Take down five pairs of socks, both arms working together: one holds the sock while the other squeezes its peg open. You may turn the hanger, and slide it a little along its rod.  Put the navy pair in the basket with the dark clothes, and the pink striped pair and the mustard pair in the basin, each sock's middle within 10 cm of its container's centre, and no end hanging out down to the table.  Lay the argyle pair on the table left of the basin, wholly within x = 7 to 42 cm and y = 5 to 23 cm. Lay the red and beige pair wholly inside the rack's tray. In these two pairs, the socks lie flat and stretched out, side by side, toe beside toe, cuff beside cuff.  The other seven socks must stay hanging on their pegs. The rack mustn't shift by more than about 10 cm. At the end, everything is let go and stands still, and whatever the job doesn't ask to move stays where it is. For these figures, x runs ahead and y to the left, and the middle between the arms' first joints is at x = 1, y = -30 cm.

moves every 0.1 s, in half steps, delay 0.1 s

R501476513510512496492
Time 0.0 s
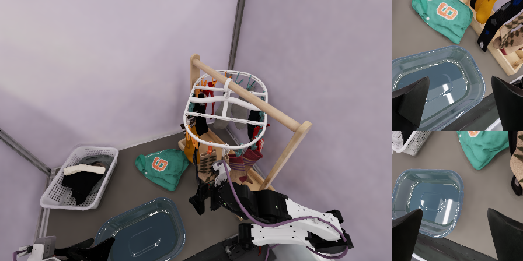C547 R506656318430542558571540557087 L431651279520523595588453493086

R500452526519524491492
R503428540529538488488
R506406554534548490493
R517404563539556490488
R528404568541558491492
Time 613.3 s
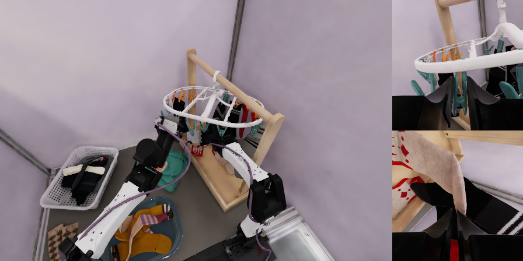C547 R517670404467561572496423564004 L486611373533467588594519472017

R471476492487538553497
R474476494487538553497
R476474494487540553497
R476474494487540553497
R474474494487540553497
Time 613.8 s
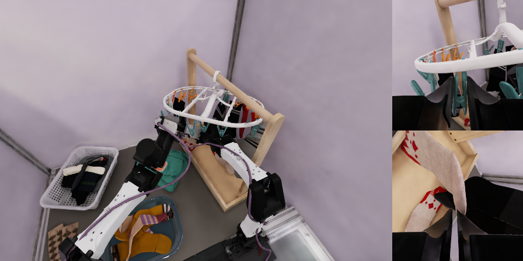C547 R515673402466561571533437570004 L486611373533467588594519472017

R474474496489540554497
R476474496489540552497
R476472496489540552497
R477474499489540552497
R477474499489542552497
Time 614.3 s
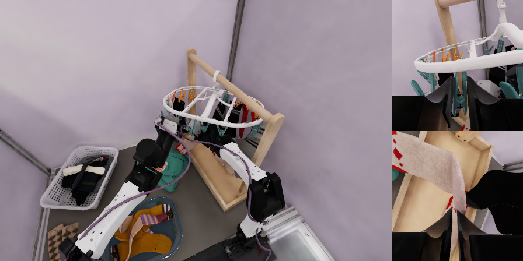C547 R512675400465561571562458566004 L486611373533467588594519472017

R476474501489542552497
R476476501489542552497
R474478500489542552497
R476480501490542550497
R473480502490542550497
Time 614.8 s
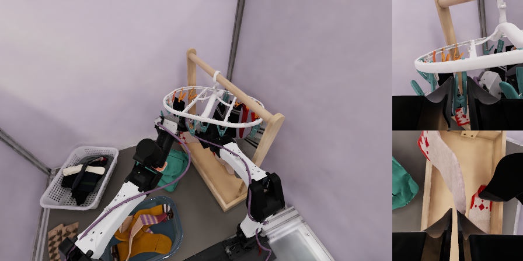C547 R510676398465560572583484553004 L486611373533467588594519472017

R473480502490542550497
R472478506488542549497
R472476510489544547497
R471474512489544547497
R470468516489544547497
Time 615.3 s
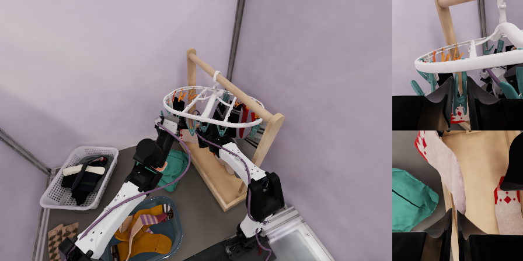C547 R507677397466559573593509536004 L486611373533467588594519472017

R470458516491546548497
R470450520491546548497
R471448518492546546497
R472450516490546546497
R473456513490546546497
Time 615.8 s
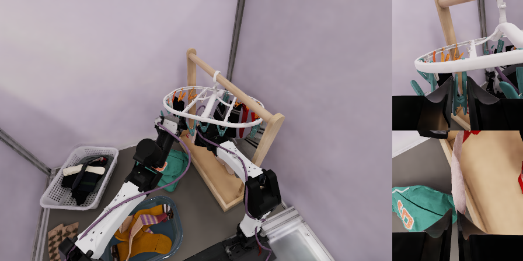C547 R503676398469560574592538508004 L486611373533467588594519472017

R473456513488546545497
R473454513490546546497
R472452514490546546497
R475452513490544544497
R475452513491542542497
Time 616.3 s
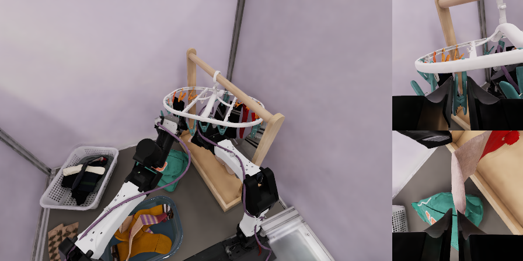C547 R499676398472562573579558482004 L486611373534467588594519472017

R479452513494536534497
R479454513495534533497
R479454513494534534497
R482456512497532529497
R487460510500524522497
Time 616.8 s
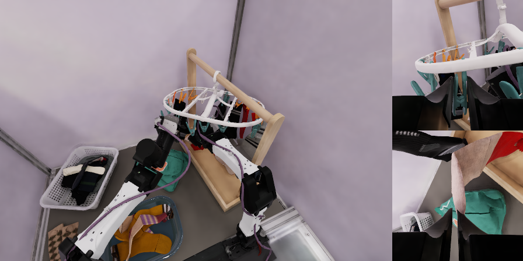C547 R496674399473563573564568465004 L486611373534467588594519471017

R492462510504516512497
R496464509506512507497
R498464510509510504497
R498464510510508502497
R496468509508506501497
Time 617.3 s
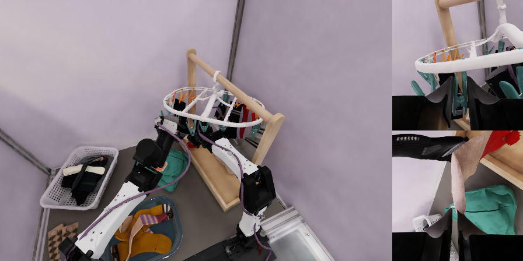C547 R495673399474563574556572459004 L486611373534467588594519471017

R500476506506504500497
R501488503
hold
hold
hold
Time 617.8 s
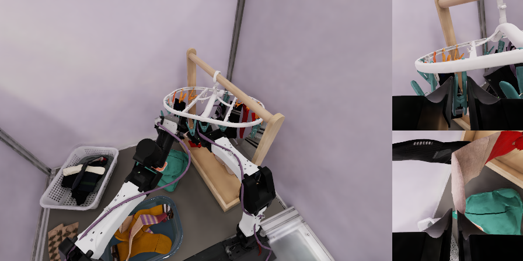C547 R494669401476560576555573460004 L486611373534467588594519471017

hold
hold
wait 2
R507504494506512507497
R515506491509526515497
R524508488515540521497
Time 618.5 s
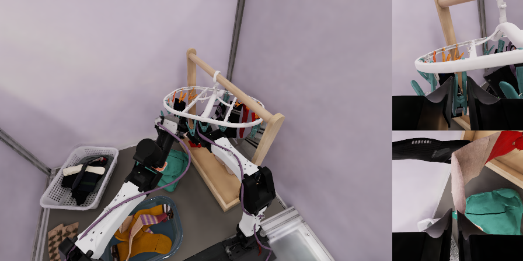C547 R495672399478560577554573458004 L486611373534467588594519471017

R529492493522548526497
R532476500529554529497
R533470505532556533497
R535474504530558532497
R539478505530558532497
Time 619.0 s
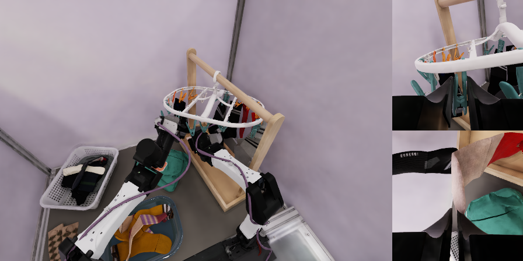C547 R498675396491552585535581454004 L486611373534467588594519471017

R540480504528556531497
R539482499528556531497
R528482490522542524497
R516482483517530516497
R508484475513518510497
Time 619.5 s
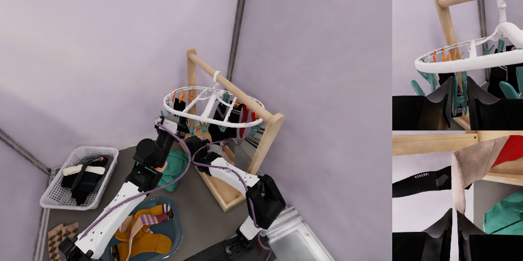C547 R500675393509541591510590458004 L486611373534467588594519471017

R503488471508514506497
R502496468505510504497
R500500468504508502497
R500508468500508500497
R501514466499508497497
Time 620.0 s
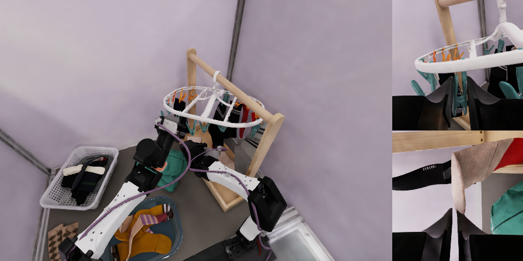C547 R497672389509537592506592462004 L486611373534467588594519471017

R499518467499508497497
R496518468500508496497
R505518478498508495497
R506520481498508495497
R508522486498508495497
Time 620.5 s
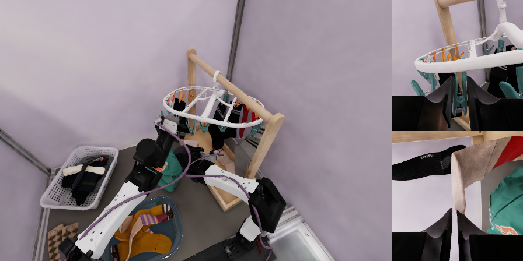C547 R492672383509537592504593462004 L486611373534467588594519471017

R504520484499506493497
R505520489499506493497
R505522489499504493497
R504522491498504490497
R501524487498502490497
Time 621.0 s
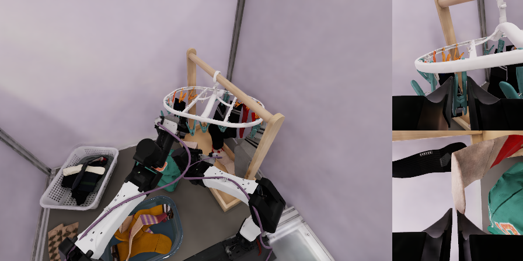C547 R491672381510536593504593463004 L486611373534467588594519471017

R499526487498502488497
R502526490498504490497
R507526494498504490497
R512526498498504490497
R513524501498504490497
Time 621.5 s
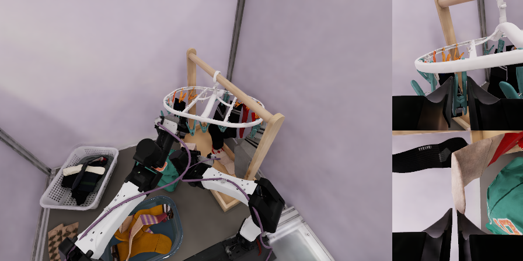C547 R489672379509536593505593464004 L486611373534467588594519471017

R513524501498504490497
R513524501498504490497
R511524500497504492497
R509522499497504492497
R506514500498502495497
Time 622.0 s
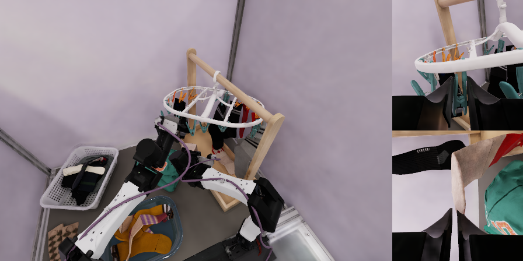C547 R490674379511536593507593463004 L486611373534467588594519471017

R504508500
R503502499
hold
hold
hold
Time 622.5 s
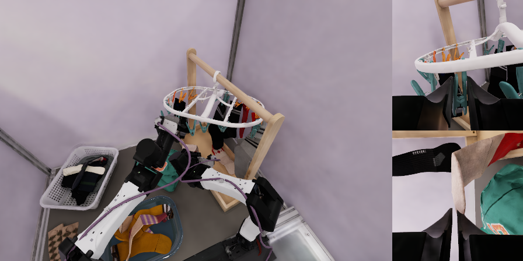C547 R491676379512537592508592462004 L486611373534467588594519471017

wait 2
R497502492
R492506484501498498497
R487510475502496496497
R483514469502494494497
R483514473502494494497
R482510480503496497497
R484506487
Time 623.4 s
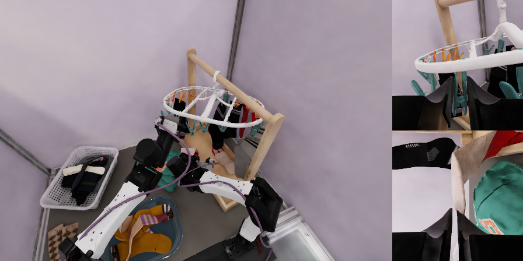C547 R489679375512536593513592463004 L486611373534467588594519472017

R486502492
R484504491504496502497
R482506490
R480510490
R480508490502496501497
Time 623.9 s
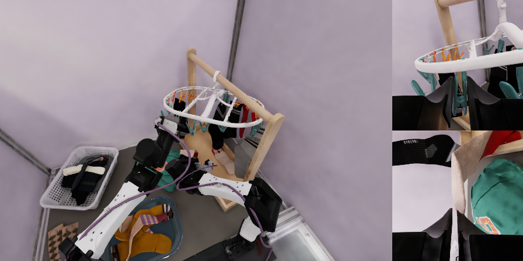C547 R487680373511535593515592464004 L486611373534467588594519472017

R483504493
R486502496
R488500497
R490500498
R490500498
R490498498
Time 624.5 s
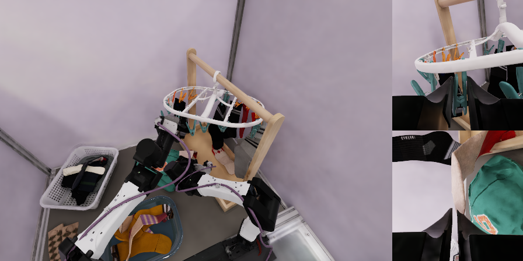C547 R487680372511535593516592464004 L486611373534467588594519472017

R490500498
R492500499
R496498500
hold
hold
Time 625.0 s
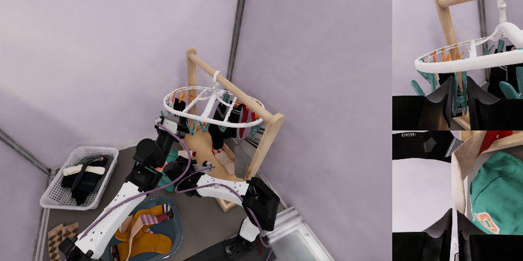C547 R485680372510534593515592465004 L486611373534467588594519472017

hold
hold
R503508493500496500497
R507514483498494499497
R510518476497490497497
R509508473498488499497
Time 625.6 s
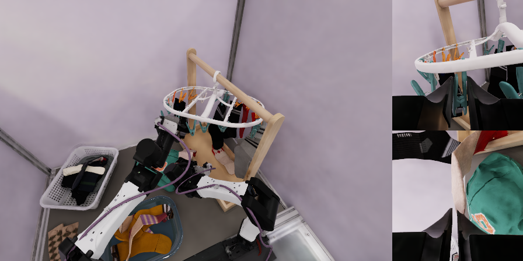C547 R486684371510535593516592464004 L486611373534467588594519472017

R508500475499486502497
R507500479498486504497
R504506480497484503497
R501510483497484503497
R502512484497484503497
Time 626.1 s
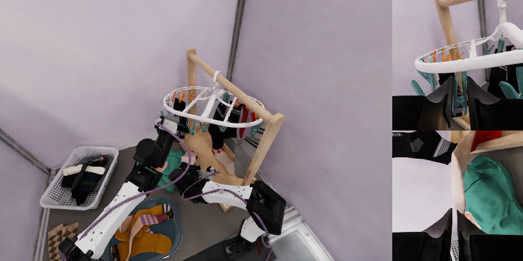C547 R490688367506536593519591464004 L486611373534467588594519472017

R504512486497484503497
R505508489497486503497
R506504492497486503497
R502498494498488504497
R502500494497488503497
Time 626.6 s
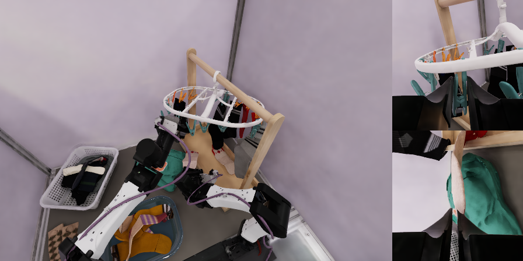C547 R492693364501538593522590463004 L486611373534467588594519472017

R503500497497490501497
R505500498497490501497
R505500498497490501497
R504496500499492502497
R499492502499494502497
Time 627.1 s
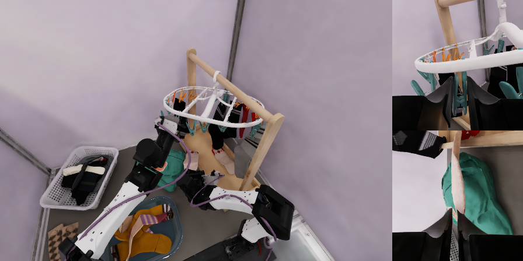C547 R494695363499539592523590463004 L486611373534467588594519472017

R497490503499494502497
R497488503499494502497
R497488503499494502497
R497488503498494504497
R497490503
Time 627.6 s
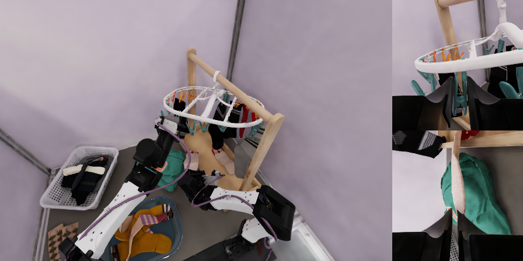C547 R494694363498539592524590463004 L486611373534467588594519472017

R496492500
R496496500
hold
hold
hold
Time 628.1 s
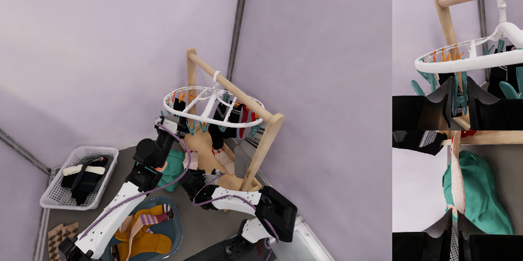C547 R493694363496540592524590463004 L486611373534467588594519472017

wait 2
R504508495
R509520489
R513530484500500500497
R516538478498498499497
R521532485497496497497
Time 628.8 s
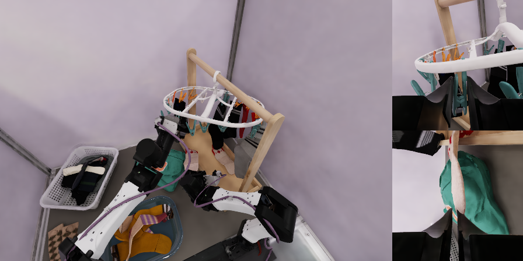C547 R495697362496540592524589462004 L486611373534467588594519472017

R526524489497494497497
R534518492494492493497
R539516495494490489497
R545520497493488486497
R545526495491486481497
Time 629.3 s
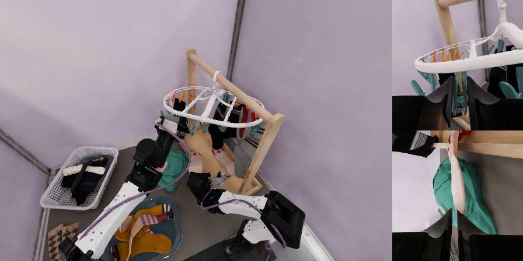C547 R500699361493541591526589462004 L486611373534467588594519472017

R546530498490484478497
R548528500489480474497
R550530504487478469497
R552532504484476465497
R550534504482474464497
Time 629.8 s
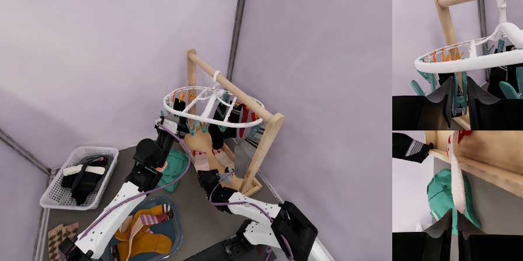C547 R512699364491545589538584461004 L486611373534467588594519472017

R549534503482474464497
R545530501484472465497
R539524501485472468497
R524516499488476476497
R517514501491480479497
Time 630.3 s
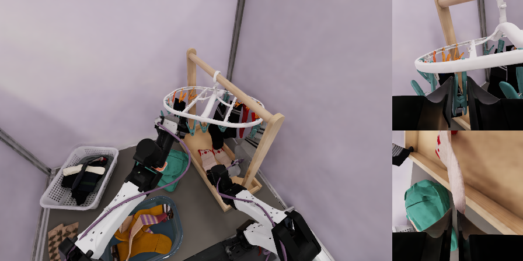C547 R523704366491554584556572459004 L486611373533467588594519472017

R510510502495482485497
R510506506497486486497
R507504505498490490497
R503506503499492491497
R505510504499492493497
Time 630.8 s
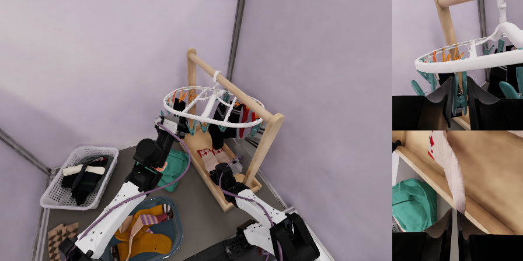C547 R525705366489556582564567462004 L486611373533467588594519472017

R507514505499494493497
R508518506499494493497
R505518504499496493497
R503516503498496495497
R502516501
